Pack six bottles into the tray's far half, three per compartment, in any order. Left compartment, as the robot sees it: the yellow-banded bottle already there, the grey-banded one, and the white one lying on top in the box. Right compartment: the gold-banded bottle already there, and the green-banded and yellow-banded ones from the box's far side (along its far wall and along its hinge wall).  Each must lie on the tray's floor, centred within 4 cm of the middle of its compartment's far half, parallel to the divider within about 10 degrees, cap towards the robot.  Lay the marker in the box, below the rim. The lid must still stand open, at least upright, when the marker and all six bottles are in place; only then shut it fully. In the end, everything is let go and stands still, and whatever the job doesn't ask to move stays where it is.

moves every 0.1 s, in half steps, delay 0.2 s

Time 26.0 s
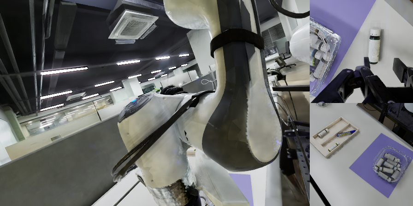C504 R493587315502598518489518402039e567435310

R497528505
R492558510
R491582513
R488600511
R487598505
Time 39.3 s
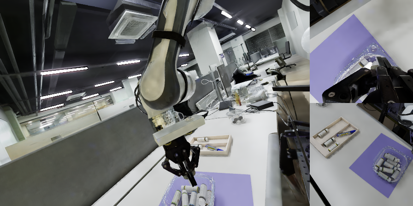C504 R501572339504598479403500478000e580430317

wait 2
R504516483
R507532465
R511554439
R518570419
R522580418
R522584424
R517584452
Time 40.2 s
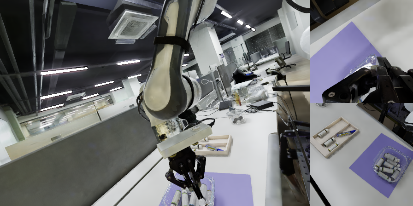C504 R502578332504598478403499477000e577431317

R512582476
R508578498
R504574507
R498550515
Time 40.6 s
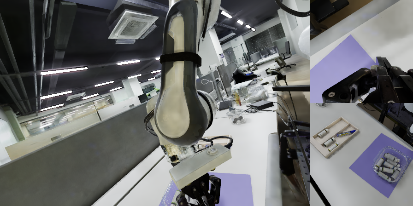C504 R504590325505598479402500478000e569434318

R490530519
R490512517
R491502513
R496498507
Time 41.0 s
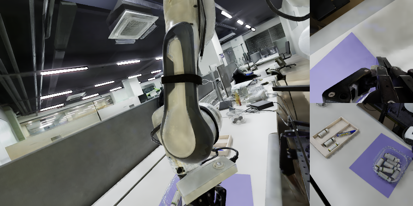C504 R504598326505598479402501479000e563438321

R499498504
hold
hold
hold
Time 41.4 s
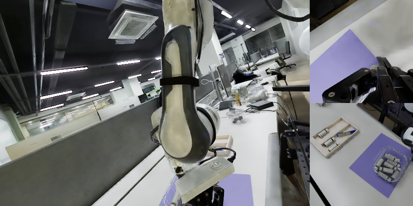C504 R503598327505598479402500479000e562439322

hold
hold
hold
hold
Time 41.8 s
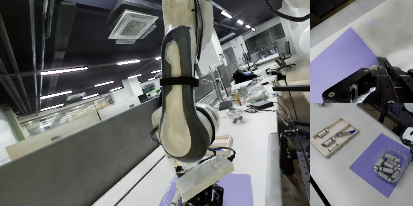C504 R504598328505598479403500478000e562439322

hold
R501500502
R500500508
R501498510
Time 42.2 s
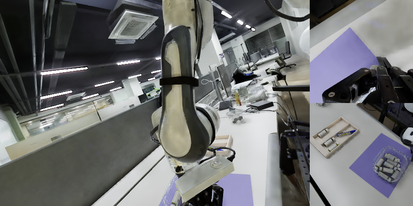C504 R503598328504598479403499478000e562439322

R503494510
R504486507
R508478506
R508460508
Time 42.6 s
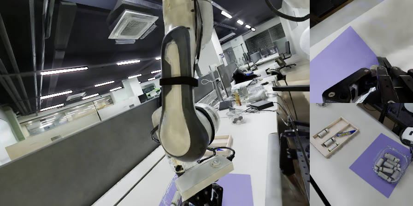C504 R503598328504598479402499478000e563438322

R511444512
R514424515500520494500
R517408518501540489500
R520394528504566483500
R520384536505582478500
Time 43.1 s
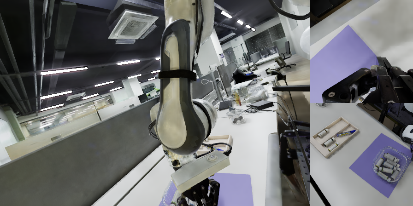C504 R502593329503598479402499482000e566436321

R525378547505594480500
R529378555506598484500
R540380568508582492500
R555386577512564497500
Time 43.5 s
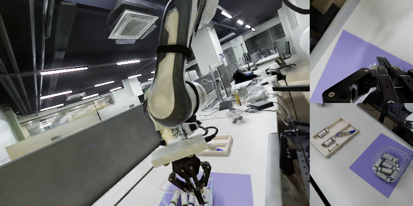C504 R501579335500598479403505522000e577431318

R576398588515540500500
R591408594517522502500
R600428600516512498500
R605442603514506492500
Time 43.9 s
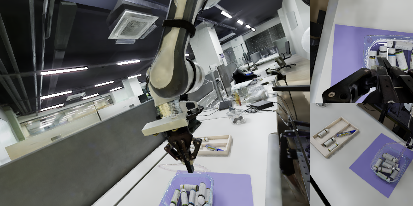C504 R505564348493599485413501550000e591427314

R603464601510504489500
R596480599508502490500
R581496582504500491500
R571504566500498492500
